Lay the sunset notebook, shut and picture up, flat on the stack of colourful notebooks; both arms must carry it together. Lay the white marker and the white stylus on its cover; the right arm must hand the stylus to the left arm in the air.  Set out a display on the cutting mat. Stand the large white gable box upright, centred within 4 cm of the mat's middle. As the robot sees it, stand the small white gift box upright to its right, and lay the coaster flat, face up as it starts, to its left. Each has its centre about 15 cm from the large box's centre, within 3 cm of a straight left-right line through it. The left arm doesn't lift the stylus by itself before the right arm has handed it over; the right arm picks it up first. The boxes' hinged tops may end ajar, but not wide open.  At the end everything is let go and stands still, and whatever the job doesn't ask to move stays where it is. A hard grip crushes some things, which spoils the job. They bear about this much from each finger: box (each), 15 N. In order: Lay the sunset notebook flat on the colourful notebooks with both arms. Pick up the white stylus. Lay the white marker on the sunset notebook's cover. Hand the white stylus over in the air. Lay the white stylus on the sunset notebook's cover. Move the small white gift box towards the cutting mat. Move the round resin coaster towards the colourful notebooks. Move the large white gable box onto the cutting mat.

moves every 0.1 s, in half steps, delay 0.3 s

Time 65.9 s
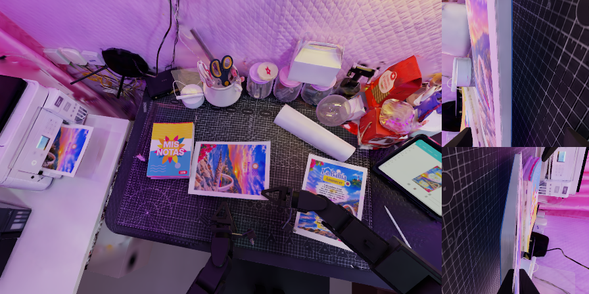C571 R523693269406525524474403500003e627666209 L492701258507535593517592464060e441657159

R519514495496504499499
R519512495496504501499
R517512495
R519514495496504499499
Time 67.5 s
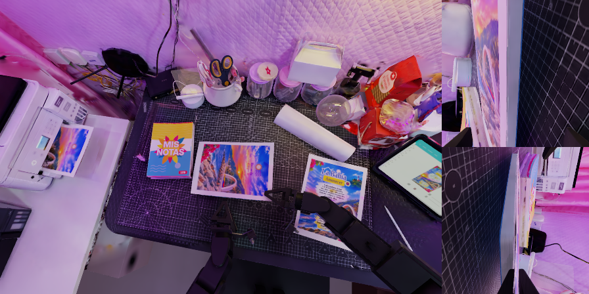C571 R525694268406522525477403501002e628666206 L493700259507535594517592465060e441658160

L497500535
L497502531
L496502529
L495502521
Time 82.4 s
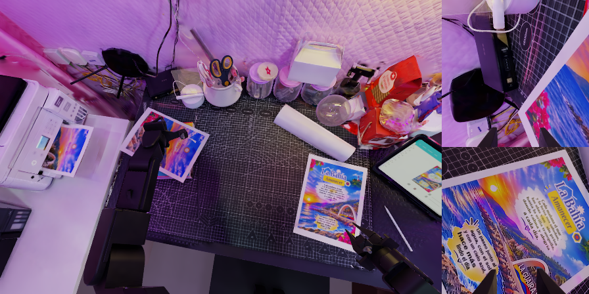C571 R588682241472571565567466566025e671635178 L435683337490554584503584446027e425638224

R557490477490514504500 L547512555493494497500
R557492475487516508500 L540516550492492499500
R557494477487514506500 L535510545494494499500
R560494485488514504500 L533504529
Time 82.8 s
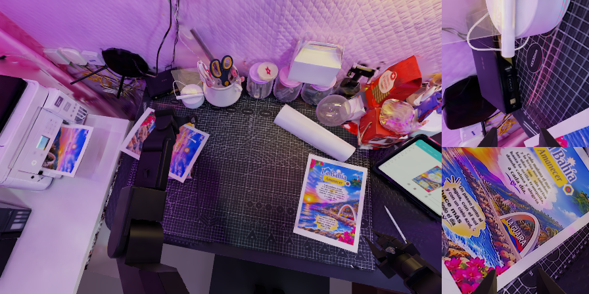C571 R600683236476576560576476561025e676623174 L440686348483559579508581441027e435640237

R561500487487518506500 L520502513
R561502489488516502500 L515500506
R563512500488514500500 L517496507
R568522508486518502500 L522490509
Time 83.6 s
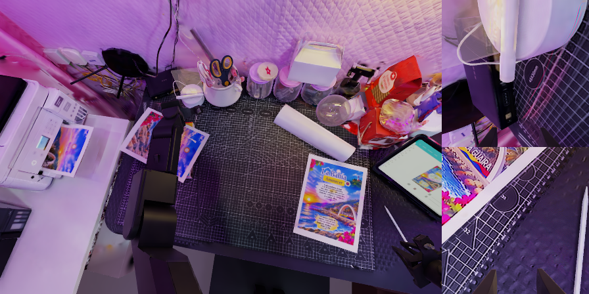C571 R622690229481587545589495546025e682605170 L441689353478562575511578438027e441639244

R540500524500510498500 L517492505
R534496521500508498500 L511492504
R525494520500506500500 L504496501
R523492519
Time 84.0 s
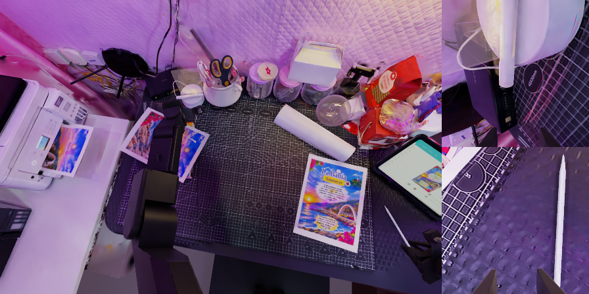C571 R630693230483589541591498540025e682602170 L444689354480562576510578438027e441639244

R523492519502506500500
R523492519502506500500
R521492521502506500500
R521492519502506500500
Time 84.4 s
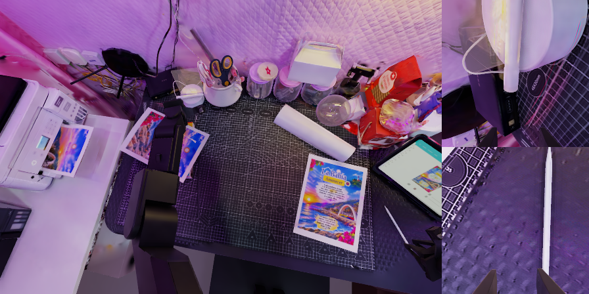C571 R633695230484591539593501538025e682601170 L444689354480562576510578439027e441639245

R515488520
R511488517
R507484519
R507486517
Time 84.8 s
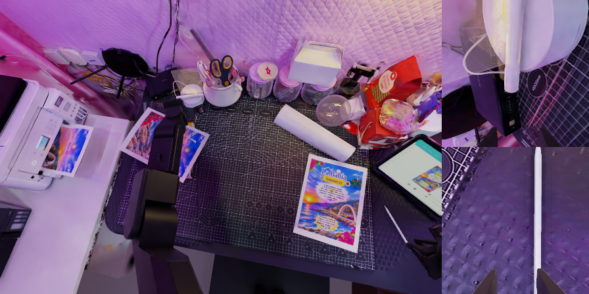C571 R635696230484591538593501536025e682601170 L444688354480562576510579439027e441639245

R507486517
R507486517
R506490511
R503494506
hold
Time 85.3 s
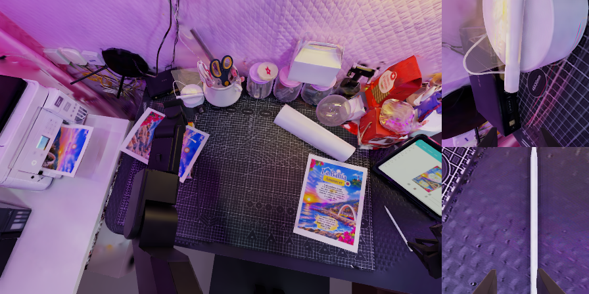C571 R636695232485591539593501536025e682601170 L444688354480562576510579439027e441639245

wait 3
R504506499 L499504508500498502500
R510512496 L498508514
R519530493 L502518528501500504500
R523544490496504499500 L504528536503500508500
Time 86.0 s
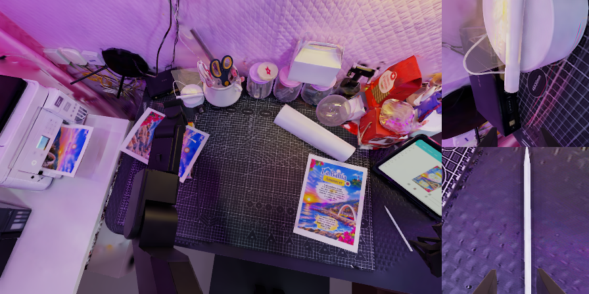C571 R636694233484590540593500536025e683600170 L444688355480561577509579440027e442639246

R516540487 L501528520
R498538488 L500532512496498503500
R488536490 L491524518
R488536490 L493520519
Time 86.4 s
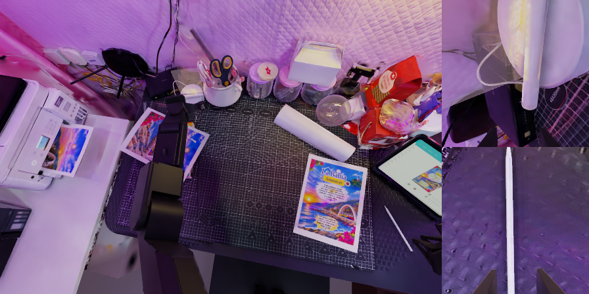C571 R641698233487590541594498533025e682601170 L446690361479557579506582442027e446637250

R490534489 L498516514
R490532489 L495520509496498503500
R488526490 L492518503
R488524490 L498512500
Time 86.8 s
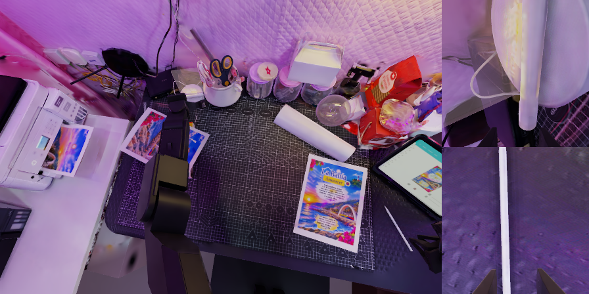C571 R641701234487590541594499533025e682604170 L445692364479557579505582443027e450635255

R488526490 L500506500
R488528490 L502504502
R488528490 L502504502
R488524490 L504502501
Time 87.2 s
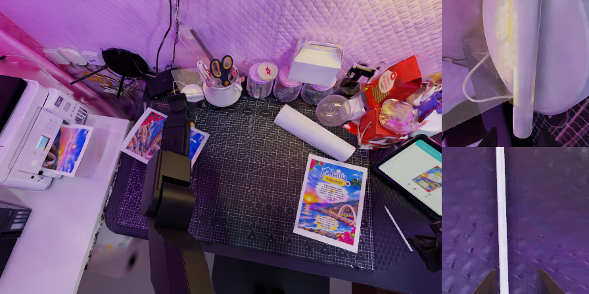C571 R641704234487590541594499533025e682606171 L444694365477557579504581442027e452634257

R488522490
R488518490
R488516490
R488514490
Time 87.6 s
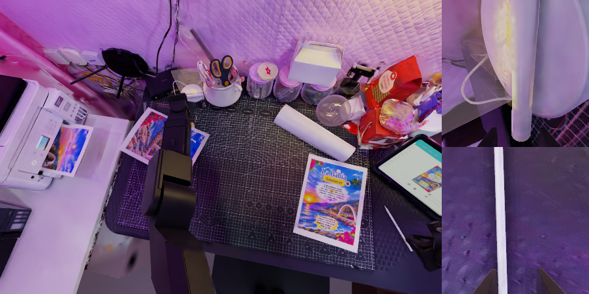C571 R641706234487590541594499533025e681607171 L444695365477558578504581442027e453634257

R486514488
R486514488
R489512492
R495508493
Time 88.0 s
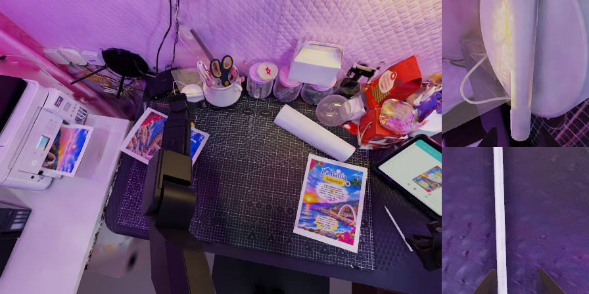C571 R641706233487590541594499533025e681608171 L444695365477558578504581441027e453634257

R499506492
R499504494
R499502496
hold
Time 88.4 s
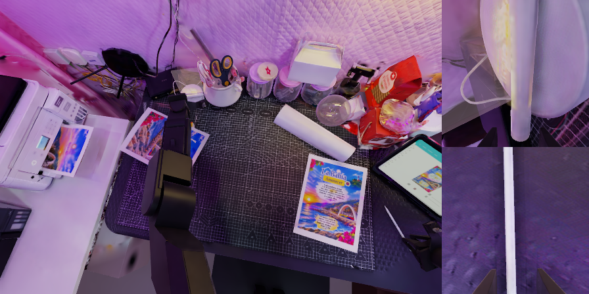C571 R640707233486591540594500534025e681609171 L444695365477558578504581442027e453634257

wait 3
L498500500
L496502503502502500500
L492506503
L488510502
L490512504500500500500
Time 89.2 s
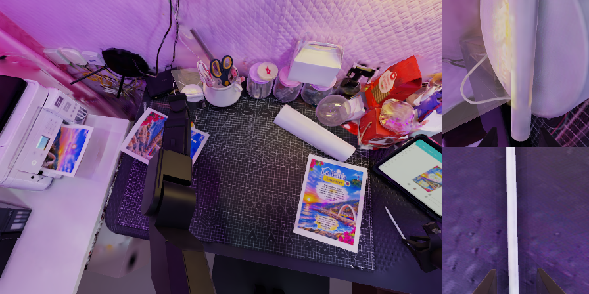C571 R640708232486591540594500534025e681609171 L444695365478557579504582442027e453634258

L491512507
L491512505
L492514503
L490514500
